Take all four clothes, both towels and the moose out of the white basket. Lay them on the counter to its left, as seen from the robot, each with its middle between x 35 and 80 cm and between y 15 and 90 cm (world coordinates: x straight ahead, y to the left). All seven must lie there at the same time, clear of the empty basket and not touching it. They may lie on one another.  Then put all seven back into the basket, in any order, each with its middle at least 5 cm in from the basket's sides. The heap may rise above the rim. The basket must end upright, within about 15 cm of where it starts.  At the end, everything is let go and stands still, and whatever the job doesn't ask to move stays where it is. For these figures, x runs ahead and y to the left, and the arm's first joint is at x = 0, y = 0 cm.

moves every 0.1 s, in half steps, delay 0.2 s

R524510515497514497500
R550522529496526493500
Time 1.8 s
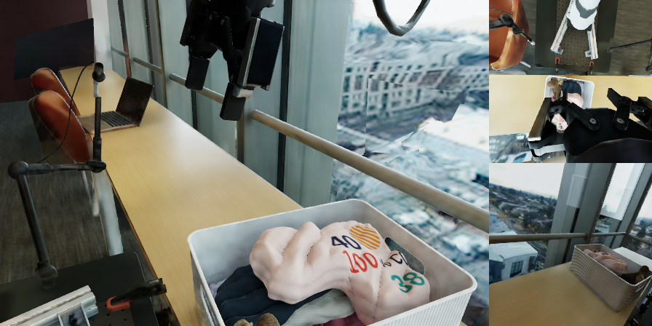C523 R485529352471596503449482584088e391451317

R558524533496530491500
R570530543494536491500
R578532549493540489500
R571526546496536491500
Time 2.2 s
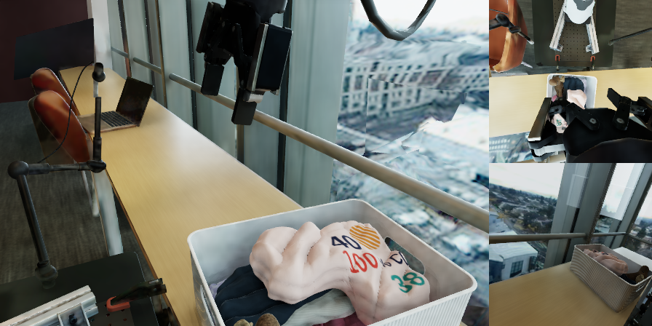C523 R490532354475597504457485589088e394451318

R573526548496538491500
R578528551495542489500
R571522545496538491500
R573526548495540489500
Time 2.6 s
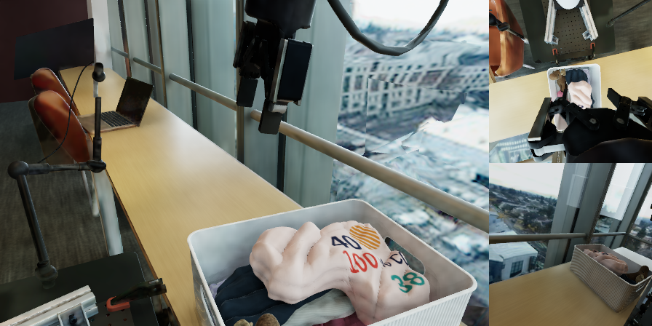C523 R499536359480598504472491596088e400452321

R578528549495542489500
R571524545496538491500
R575526546494538491500
R580528548493540489500
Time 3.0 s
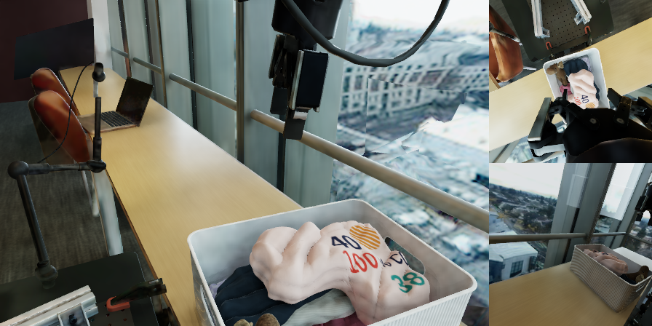C523 R509540365486599504491494599088e406453325

R572526542493536489500
R572526540493536489500
R568524535491532490500
R565520529491530490500
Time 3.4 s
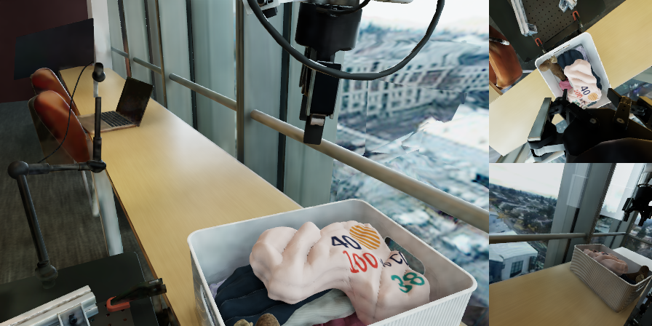C523 R518544372491600505509496600088e413455328

R558518525491526490500
R542512519494518493500
R536510514494516493500
R531508511494514493500
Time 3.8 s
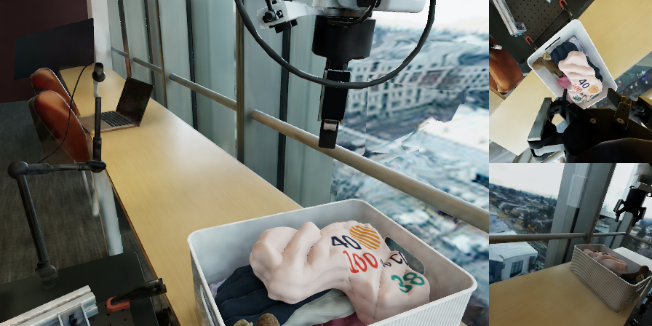C523 R526548376495600503523498597088e419458331

R531506511494514493500
R530508511495512495500
R528508512495512495500
R527508510495510495500
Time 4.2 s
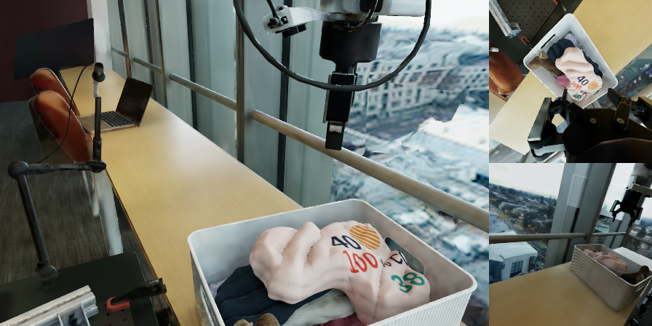C523 R529549378497600502529498596088e421459333

R527508510494510493500
R522506507495508495500
R517504504495506495500
R515502501495504497500
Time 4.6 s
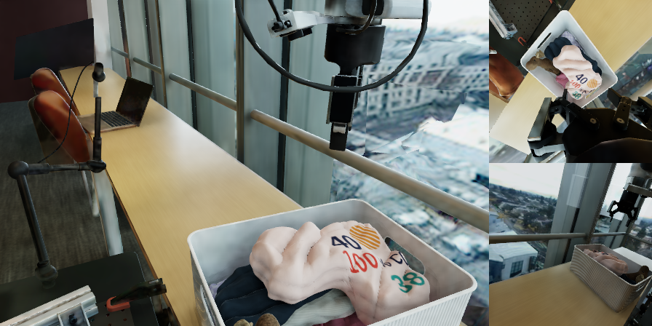C523 R532550379498600502533499594088e423460334

R512500499
R510500498
R507500496
R506500499
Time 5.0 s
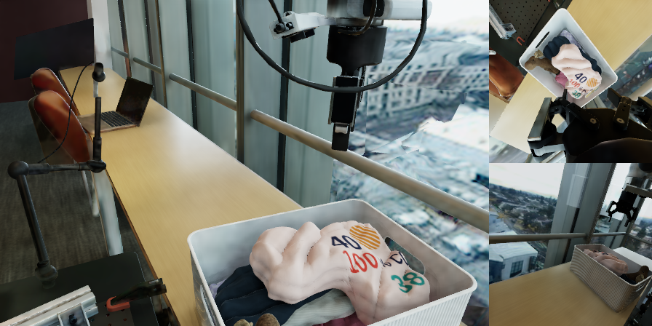C523 R533550380499600501535499594088e424461335

hold
hold
hold
hold
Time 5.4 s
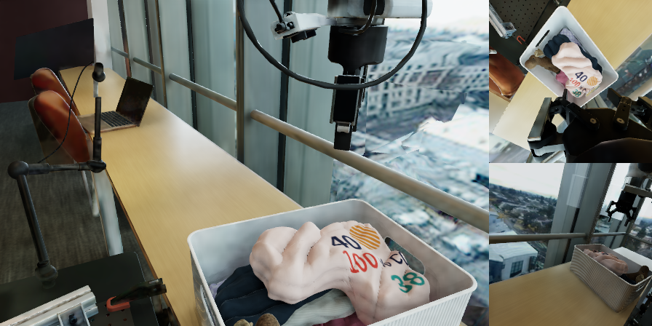C523 R534550380500600500535500594088e425461335

hold
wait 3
R505530497500500500493
R511558495500500500493
R517586494502502500494
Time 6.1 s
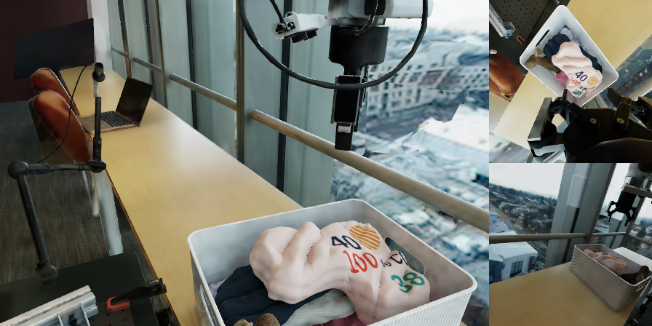C523 R534550380500600499535501593087e425462335

R521602493
R519608493
R519604493
R517600494
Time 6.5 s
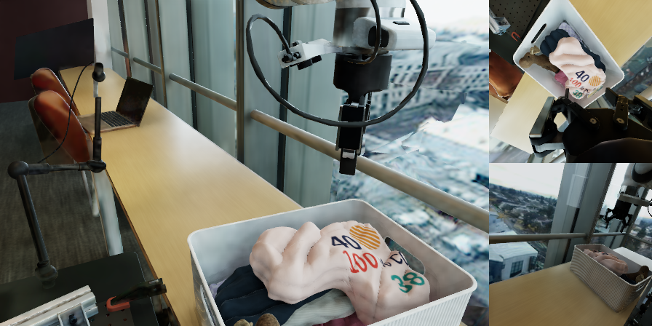C523 R537561379500600498536501593081e429464337

R517598494504502499500
R517596494
R513598495
R511598495
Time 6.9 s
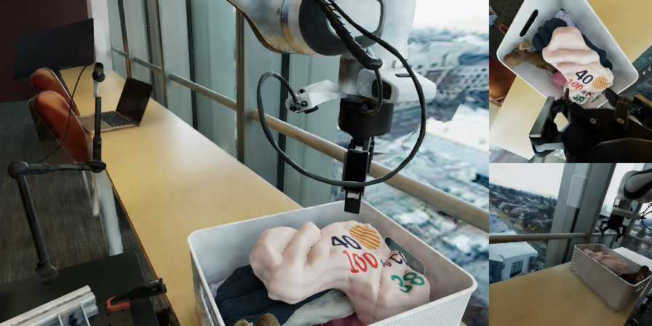C523 R540576378500600497537502593081e434469340

R505598497506500501500
R503596497507500502500
R500580498507500502500
R498564500509500502500
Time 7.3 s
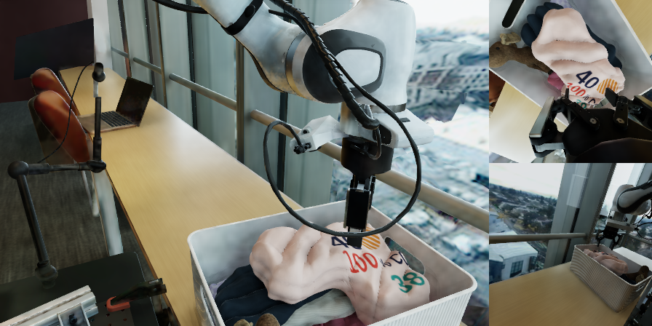C523 R542591377501600496537503593081e440474342

R499546502508500500500
R497534503508500500500
R497526503508500500500
R494522501509500502500
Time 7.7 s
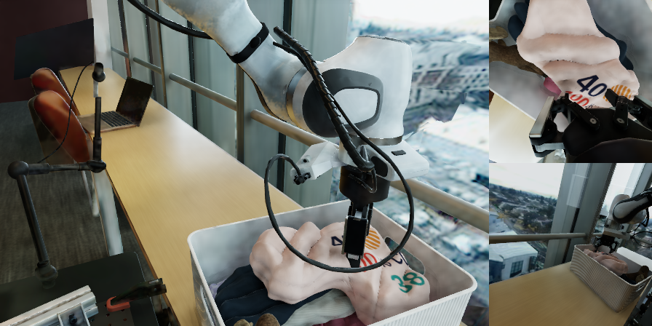C523 R542601377500600496538503593081e443478344

R494514501509500502460
R494508501509500502460
R494504501508500500460
R496502501508498500460
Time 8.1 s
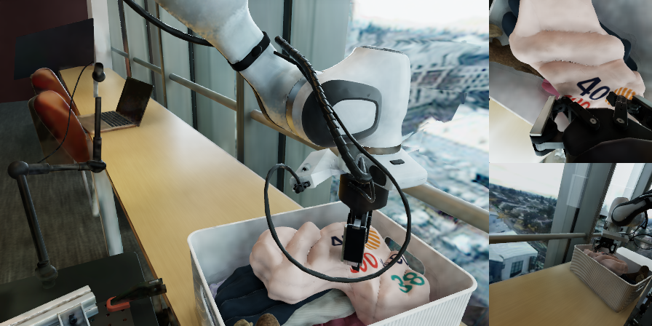C523 R542604377500600496538503593073e444479344

R494502499506498501460
R492502502504500501460
R492500502502500501460
R492498502502500501460
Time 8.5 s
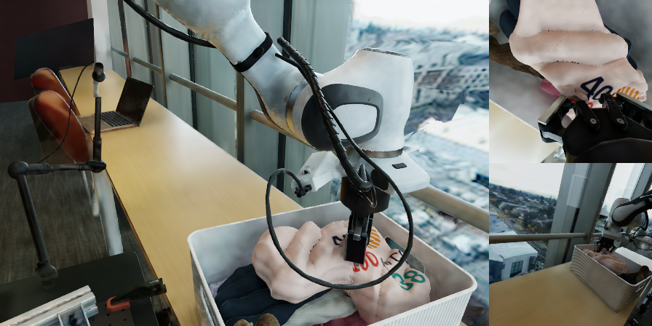C523 R543604377501600499537501593040e445479344

R492498502500500502461
R492498502500500500461
R492498502
R494498501
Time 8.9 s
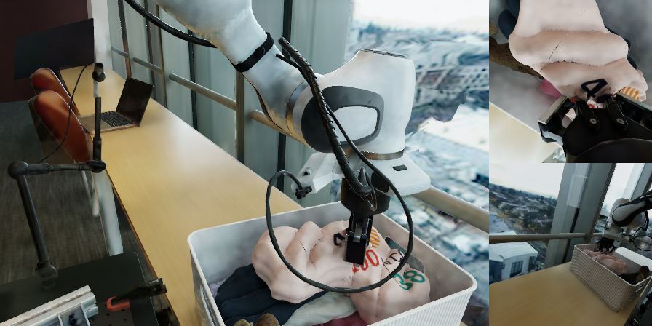C523 R543604377500600500538500593039e445479343

R496498499
hold
R500448498
R502400500
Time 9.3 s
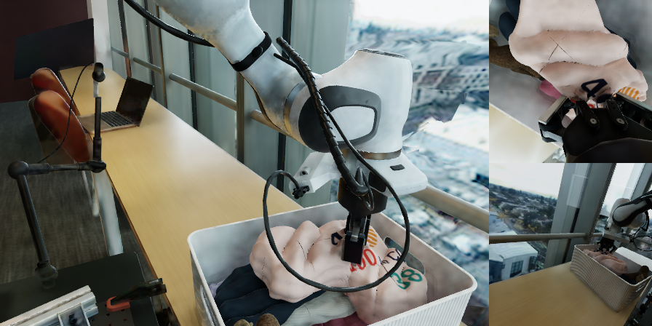C523 R542604377500600500537500593039e444478343

R500354498
R497324497
R499314496
R502316493
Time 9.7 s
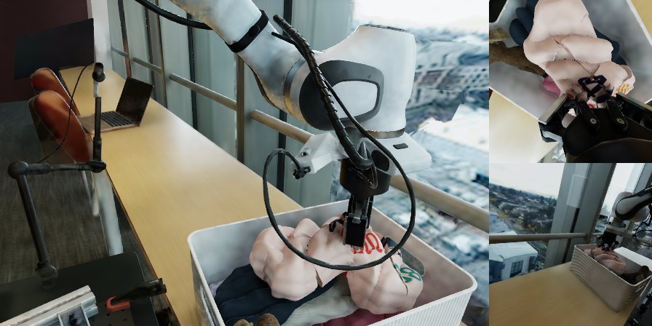C523 R542593378501600501537499593039e441474341

R504340493
R508362490494500501490
R510382489492502502490
R512390489492502502490
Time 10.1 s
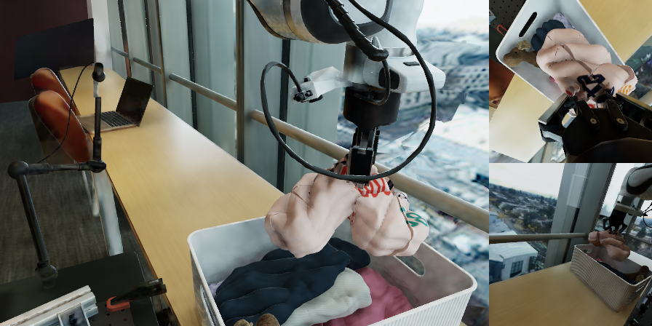C523 R540567379501600503537497593039e432466337

R516424490492502500490
R516454490492502500490
R514478490492502500490
R514492488492502500490
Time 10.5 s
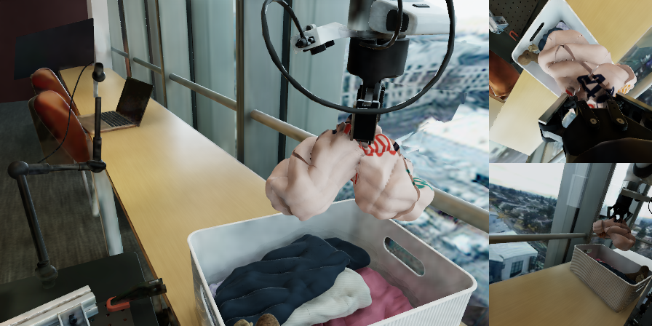C523 R540553379500600503537497593039e429464336

R514494490492502500490
R516494490492502500490
R515494492494502499490
R514496497
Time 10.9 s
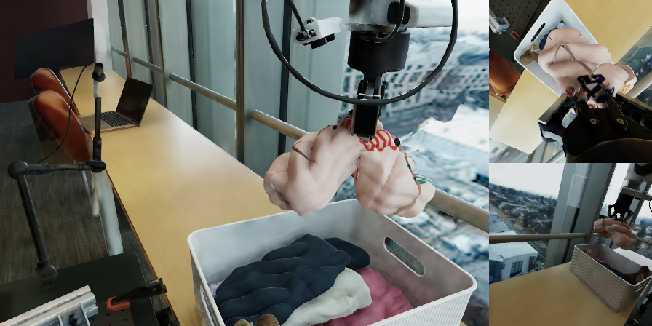C523 R540552378500600502537498593039e429464336

R510500500
R506502501
R504502499
hold
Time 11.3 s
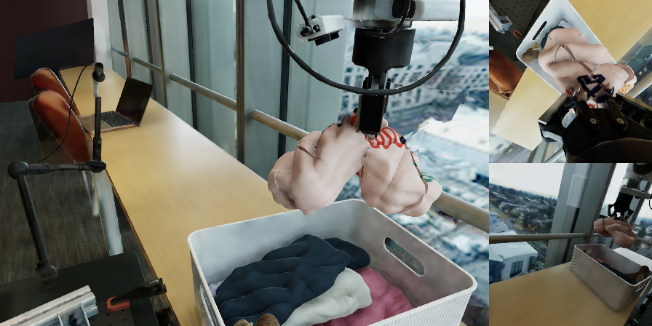C523 R541551377500600500537500593039e430465337

hold
hold
hold
hold
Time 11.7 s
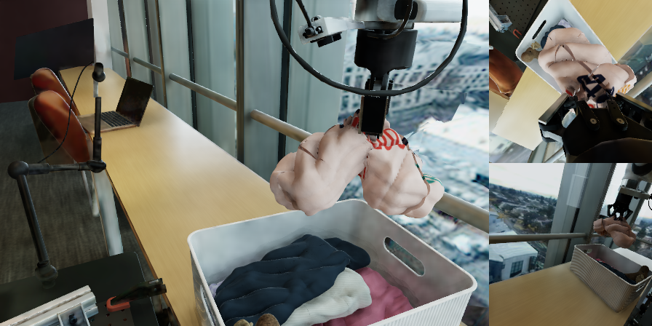C523 R542551377500600500537500593039e431465337

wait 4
R486500528502496500490
R474502556503494497490
R465502583503492497490
R460504596505492495490
R458504599506492492490
R461506594506492492490
R462506590506492492490
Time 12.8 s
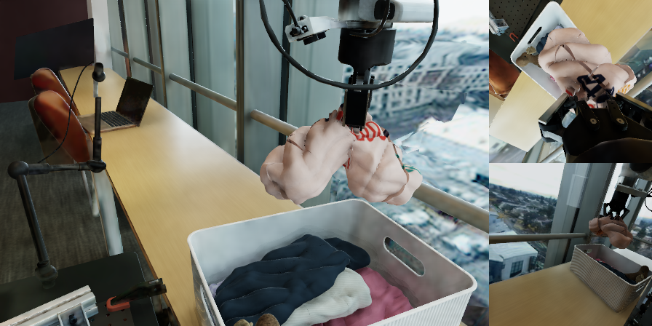C523 R538551388500600501534499594039e430465339

R462506588506492492490
R464506589508492490490
R464506589508492490490
R464508589508492490490
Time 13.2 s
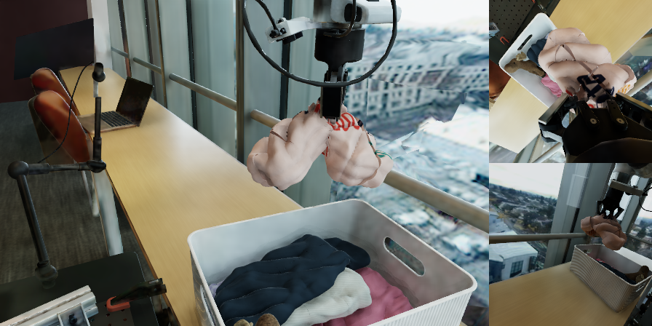C523 R532552403502600503529497596039e428465342

R464508587506492492490
R464508589506492492490
R467508591506492490490
R471510592506492490490
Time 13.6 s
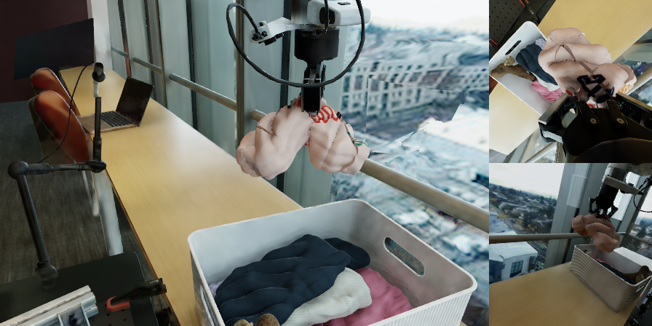C523 R526552416504600506524493597039e426465345

R471514593506492490490
R474516595506492492490
R476514596508492492490
R479512600508492492490
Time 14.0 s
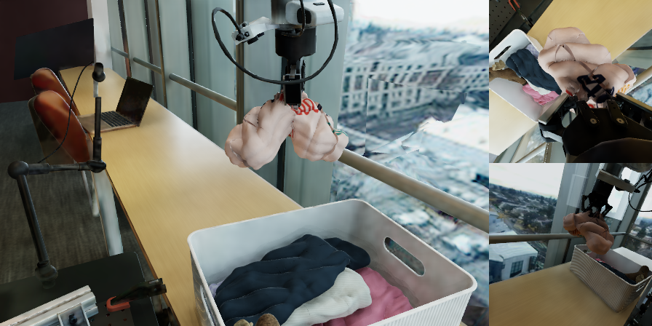C523 R520552429506599508519491598039e424466348

R481510601508492492490
R482510603506492492490
R482512605506492492490
R483512607508492492490
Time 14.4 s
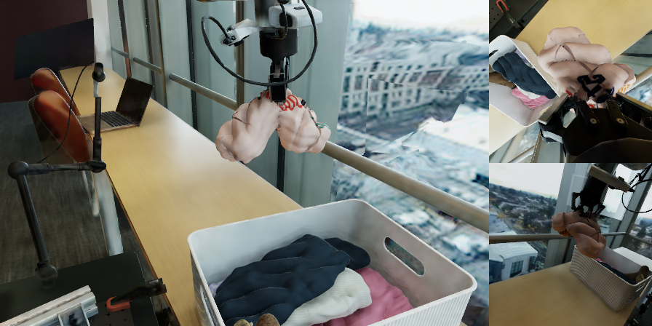C523 R514553442508599511514488598039e424467352

R483512607508492492490
R483516607510490489490
R483518607510488489490
R483522607510488489490
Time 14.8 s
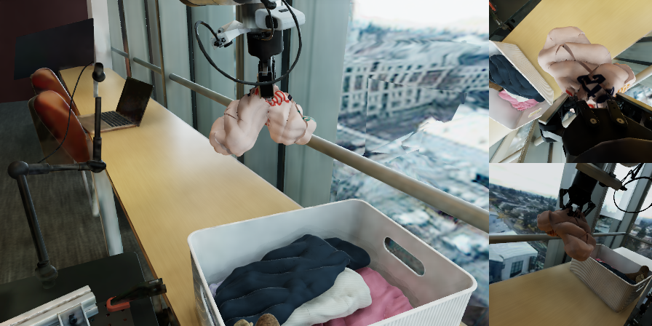C523 R508554456510599514509485598039e424470357

R484532603510488491490
R483540601508490492490
R485548598509490494490
R489562591505494497490
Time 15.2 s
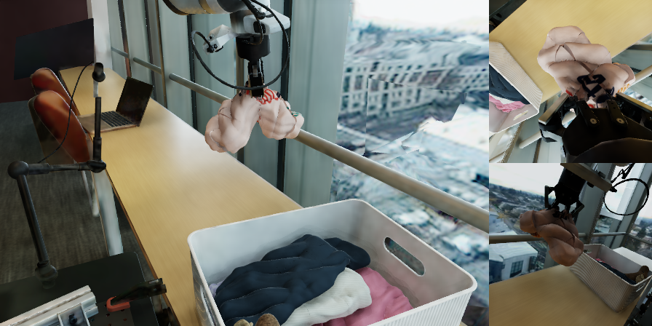C523 R503556469512598518502482598039e424474362

R492572584
R495580580500500500490
R498588568
R502594559500502500490
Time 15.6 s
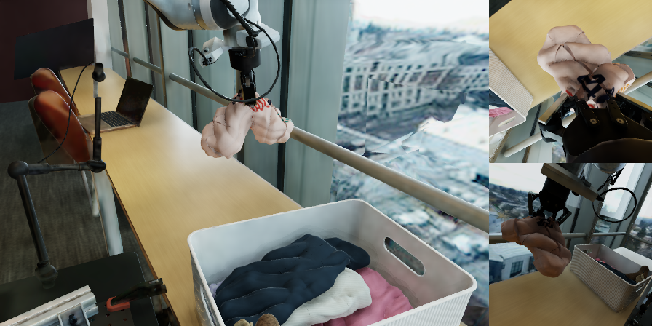C523 R499564480512598519498482598039e426480369

R504598549498502500490
R509600539
R511602530500502500490
R514604525
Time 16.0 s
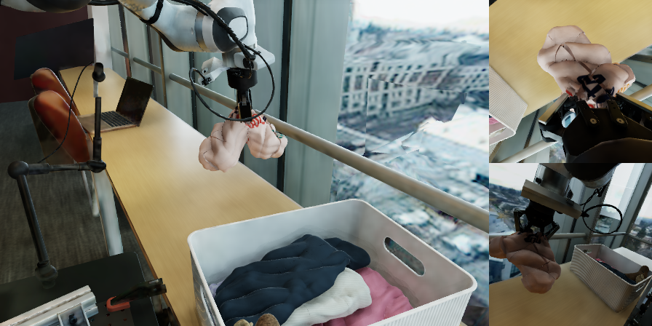C523 R496578486510598516498484599039e428489375

R515604521500502498490
R515604519500502498490
R513604518500502498490
R513604518500502498490
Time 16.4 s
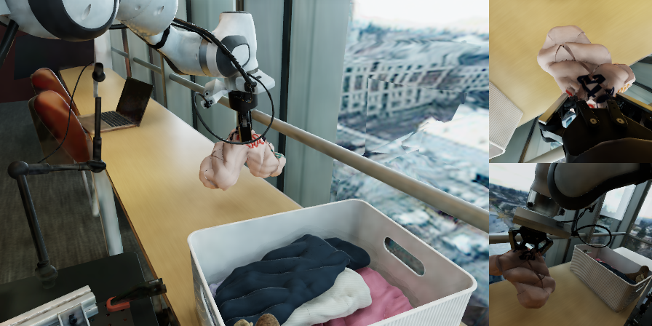C523 R496592487508599514498486599039e430497379

R513602518500502498490
R514594517500500498490
R514576517
R514564517501500498490
